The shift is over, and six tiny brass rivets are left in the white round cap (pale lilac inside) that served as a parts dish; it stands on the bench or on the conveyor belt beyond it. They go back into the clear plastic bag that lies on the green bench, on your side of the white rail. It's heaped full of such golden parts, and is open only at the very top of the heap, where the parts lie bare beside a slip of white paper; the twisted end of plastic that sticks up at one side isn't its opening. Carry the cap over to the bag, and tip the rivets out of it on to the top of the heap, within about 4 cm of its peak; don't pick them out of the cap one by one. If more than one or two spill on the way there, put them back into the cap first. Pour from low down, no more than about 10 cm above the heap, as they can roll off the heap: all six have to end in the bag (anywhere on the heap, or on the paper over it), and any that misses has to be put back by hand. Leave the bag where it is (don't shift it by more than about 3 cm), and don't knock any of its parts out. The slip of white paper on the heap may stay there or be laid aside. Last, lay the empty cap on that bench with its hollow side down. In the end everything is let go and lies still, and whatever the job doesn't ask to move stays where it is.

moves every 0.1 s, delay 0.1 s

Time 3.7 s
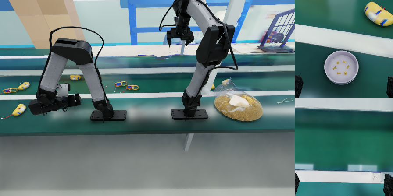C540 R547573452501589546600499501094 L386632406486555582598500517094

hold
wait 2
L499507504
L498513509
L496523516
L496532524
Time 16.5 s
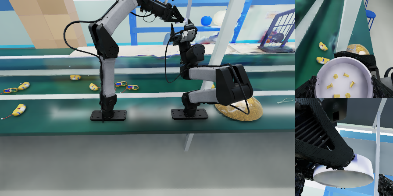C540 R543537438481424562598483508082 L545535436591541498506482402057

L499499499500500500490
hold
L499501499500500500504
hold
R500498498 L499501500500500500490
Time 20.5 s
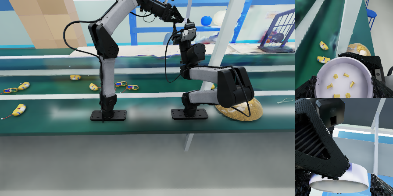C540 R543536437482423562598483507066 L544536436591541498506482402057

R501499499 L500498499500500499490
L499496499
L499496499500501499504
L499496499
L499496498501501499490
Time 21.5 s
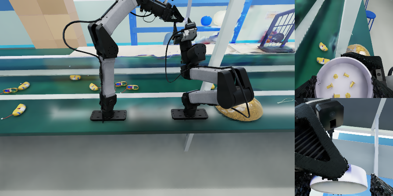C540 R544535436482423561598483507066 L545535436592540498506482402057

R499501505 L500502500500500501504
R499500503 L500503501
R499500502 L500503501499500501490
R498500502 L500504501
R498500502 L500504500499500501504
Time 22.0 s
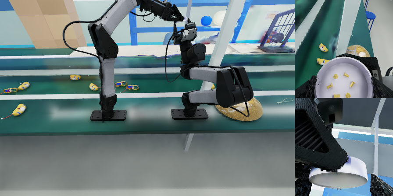C540 R544535437482423561598483507066 L544534436592540498505483402057

R498500502 L501504500
L501504500499500501490
R500498499 L500504501
R500498499 L500504501499500501504
L500504501
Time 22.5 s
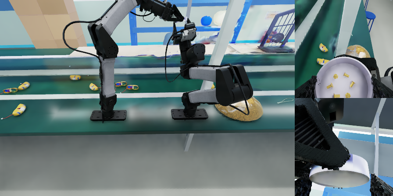C540 R544536438482423561598483508066 L544534436592540498505483402057

L501504500499500501490
L501504500
L501504500499500501504
L500503501
L500502501500500501490
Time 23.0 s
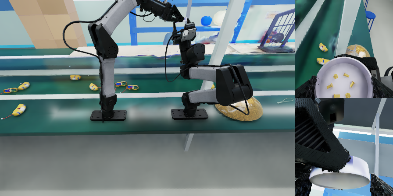C540 R543536438482423561598483508066 L544535436592540498505482402057

hold
L501501500500500500504
hold
L501500501501500500490
hold
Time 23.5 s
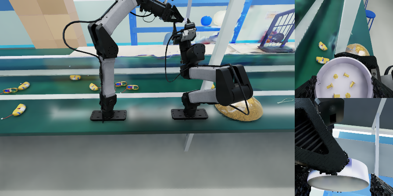C540 R543536438482423561598483508066 L544535436591541498506482402057

L501500501501500500504
hold
L501500501501500500490
hold
L501500501500500500504
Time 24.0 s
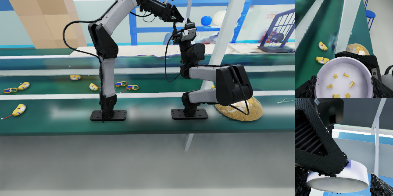C540 R544535438482423561598483508066 L544535436591541498506482402057

hold
R499500500500500500484 L501499501500500500490
R500500500500500500484
R501500500500500501492 L500499502500499500504
R501500500500500501493 L500500502
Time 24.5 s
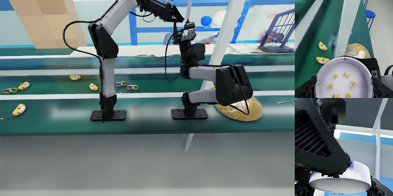C540 R543535438481423561598482508057 L544535436591541498505482402057

R501501500500500501493 L501500501500499500490
R501501500500500501493
L500500502500499500504
hold
L500500501500499500490
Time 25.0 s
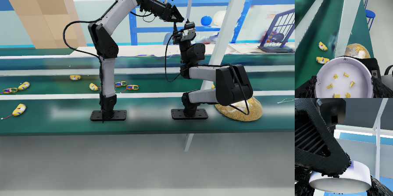C540 R543535438481423561598482508057 L544535436591541498505482402057

hold
L500500501500500500534
L499500501500500500534
L491500501500498500520
L483500500501497501500
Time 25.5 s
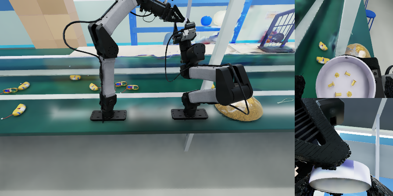C540 R543535437482422560598483508057 L544535436591541498506482402089

R505501499500502499490 L461502498502493503500
R510499498501503499490 L438500498503489504500
R524495490503507500504 L424502496505486504500
R534491482506510500500 L421507493506487504500
R544488472507513500490 L430524496505488506500
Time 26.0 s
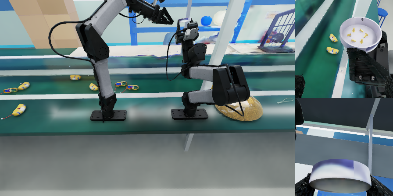C540 R550534437488421560599486500057 L528537438589545510520484403089

R548489467507515499490 L439537502503489507500
R546493468504516501490 L453542506502492507500
R542497471501514503504 L464538506502494505500
R540502475498513506500 L478524502504498503500
R542504475497514509490 L486513498505500500500
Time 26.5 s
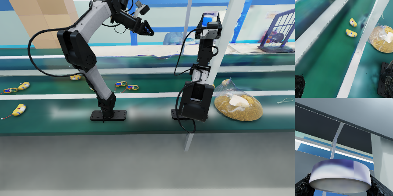C540 R573526419509411545593492464057 L506552441581553525537486408089

R545510480494514514490 L493501496506502499500
R549516484493513518504 L496497495505502498500
R556526490489512523500 L498495494504502498500
R563534494487512527490 L498496494503502498500
R566544498485511529490 L498496494503502498500
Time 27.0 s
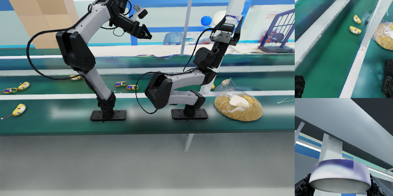C540 R593528406536415538576503435057 L504554442580553527538489408089

R566551502485511531490 L498496493503502498500
R569560504484512532504 L498497494502502498500
R571567504483514532500 L499498495
R570573501481516531490 L500500498
R566576498481516529490 L501501499
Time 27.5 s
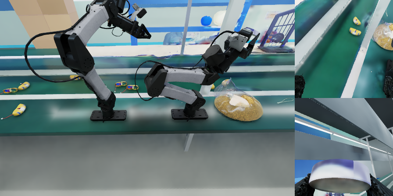C540 R616544404568439540560516422057 L503553440581551528537491408089

R558579493480516528504
R552580489479516527500
R540581485478514527490
R531582483477512527490
R518581482479510524504
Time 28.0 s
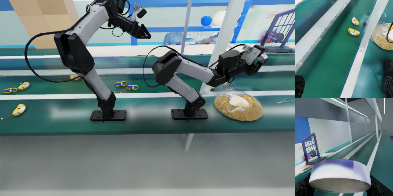C540 R638571402591477535539515409057 L503553440582551527536490407089

R508580482480507522500
R500569484483505517490
R496556487486503513490
R494538494489500508504
R494525497492499505500
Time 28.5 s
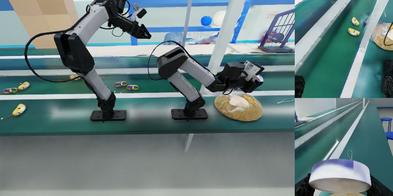C540 R641598395596508527527506404057 L503553440582551527536490407089

R496515500494498502490
R496510501495498501490
R497508502496498501504
R497505502497498500500
R497505502497498500490
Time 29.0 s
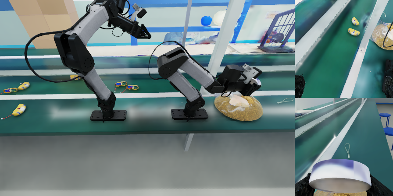C540 R641602394596512526526504403057 L503553440582551527536490407089

R497505502497498500490
R497504502498498500504
R498501501
R499499501499498499490
R499498502
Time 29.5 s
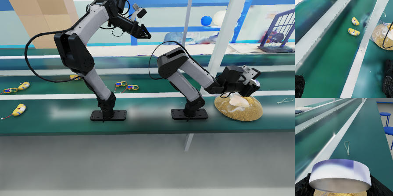C540 R640604394596513526526501404057 L503553440582551527536490407089

R499498502500499499504
R499498502
R500498501500500500490
R500498501
R500499500500500500504
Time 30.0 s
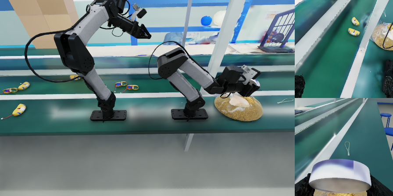C540 R640603394595513527527501404057 L503553440582551527536490407089

hold
R501499500500500500490
R500504501500500503490
R500509500499500505504
R500520500497500512500
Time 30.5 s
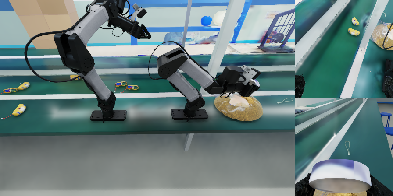C540 R640604394595514527527501404057 L503553440582551527536490407089

R500527501495500518490
R501529501493500524490
R503528502492500527504
R504524500491501530500
R503525498490502532490
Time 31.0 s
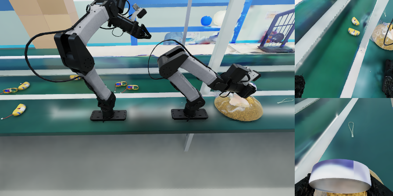C540 R640611395589536528529502404057 L503553440582551527536490407089

R502521496490503533490
R500517496490503533504
R500512496490502531500
R499513496490502530490
R496515495490502529490
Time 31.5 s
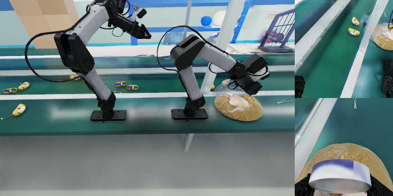C540 R643615396570568523529503404057 L503553440582551527536490407089

R495515496491501528504
R495513496491501527500
R495511496491501525490
R495511496491501525490
R494511496491501526504
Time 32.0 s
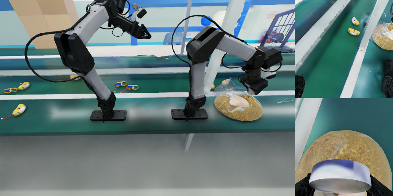C540 R646616397548586516528503404057 L503553440582551527536490407089

R494511496491501526500
R493511496491501526490
R491511496491501527490
R490511495491501527504
R489510494491501526500
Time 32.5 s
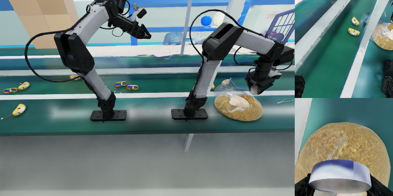C540 R649617397526596510528503404057 L503553440582551527536490407089

R487509493491501526490
R485508493492501523490
R484508494493501519504
R482508494494500515500
R484507494495500512490
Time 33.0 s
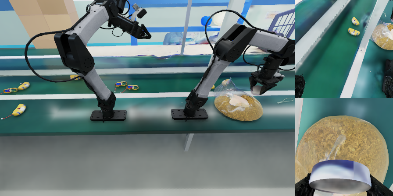C540 R651617397508600505527503404057 L503553440582551527536490407089

R487507495495501510490
R489507495496501509504
R491508496496501508500
R492507496497500507490
R493504498497500505490
